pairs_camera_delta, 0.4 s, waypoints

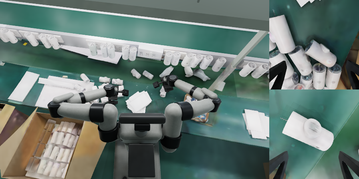R 257 -20 1260, 8 43 90, -25 -86 44, 82. L -150 67 1149, 0 48 88, 0 88 -48, 89. Camera 1177, 0 -48 -88

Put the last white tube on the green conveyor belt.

R: position x=-9 y=+5 z=-1 rotation rx=+3.2 ry=-7.0 rz=-29.7 grip=+2
